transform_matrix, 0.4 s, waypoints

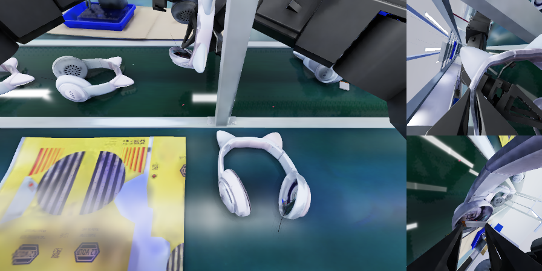R 679 63 120, -7 73 -68, -30 63 71, 40. L 677 38 253, -17 -98 -13, -37 18 -91, 10. Base. Camera 219 26 388, 51 -1 -86, -1 -100 0
right matrix: -0.950 -0.302 -0.075 0.679 -0.259 0.633 0.729 0.063 -0.173 0.713 -0.680 0.120; gripper: 0.040
left matrix: -0.913 -0.372 -0.166 0.677 0.104 0.180 -0.978 0.038 0.394 -0.910 -0.126 0.253; gripper: 0.010
base: 0.000 0.000 0.000

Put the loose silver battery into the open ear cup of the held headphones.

right matrix: -0.952 -0.296 -0.082 0.676 -0.260 0.632 0.730 0.063 -0.164 0.716 -0.679 0.114; gripper: 0.025
left matrix: -0.913 -0.374 -0.166 0.677 0.103 0.182 -0.978 0.038 0.396 -0.910 -0.127 0.252; gripper: 0.000
